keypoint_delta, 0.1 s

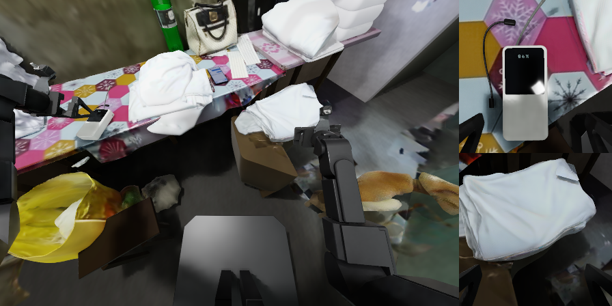R 313 428 346, 12 53 84, 99 -14 -5, 99. L -531 343 355, 4 90 44, 100 0 -7, 99. Base. Camera 440, -1 87 49, 100 1 0

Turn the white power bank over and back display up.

R500500500500500500500500500 L494506504495504496494500493
